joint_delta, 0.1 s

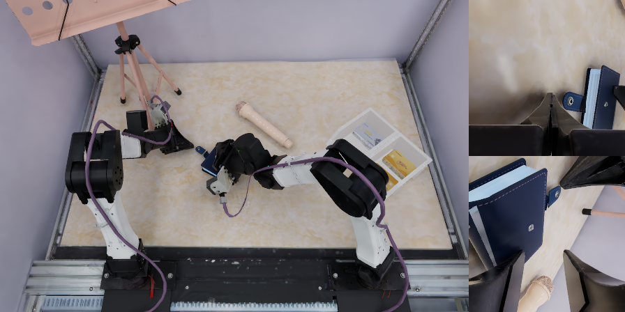R joints 48 117 61 22 -10 -100, 364 87 50, 41 72 -56, 25 50 83, 43. L joints 2 114 54 13 45 -16, 412 200 17, 51 -68 -53, -23 -70 68, 0. Camera -158 15 962, 48 3 -87, 1 -100 -3

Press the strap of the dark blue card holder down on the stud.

R499503500486497503501 L475500466553489473500
